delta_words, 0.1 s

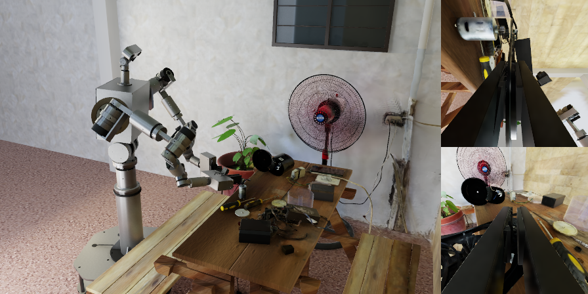R 80 763 1671, 81 17 57, 57 -1 -82, 5. L 9 781 1730, 59 0 -81, 0 -100 0, 6. Camera 875, 0 34 94, 100 0 0

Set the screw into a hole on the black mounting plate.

R close 1 L right 0 tipaway 0 close 6
